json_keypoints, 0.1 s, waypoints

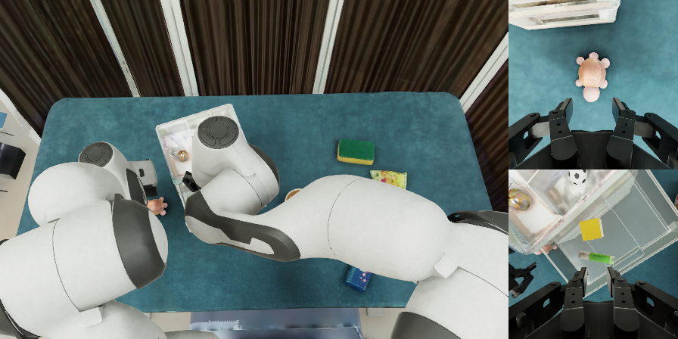R 371 189 235, 6 16 -98, -27 -95 -17, 26. L 416 412 91, 10 3 -99, -95 -30 -11, 50. Camera -15 56 1129, 46 3 -89, 2 -100 -2
{"right": {"points": [363.8, 169.6, 353.3, 377.7, 210.8, 239.1, 365.3, 167.1, 231.2]}, "left": {"points": [403.6, 408.1, 210.6, 382.6, 401.3, 87.6, 448.9, 422.4, 95.0]}}

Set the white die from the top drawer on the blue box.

{"right": {"points": [380.8, 204.2, 337.3, 384.4, 239.4, 220.3, 359.7, 200.5, 217.0]}, "left": {"points": [405.0, 408.3, 210.1, 382.9, 401.5, 87.3, 449.1, 422.3, 94.0]}}
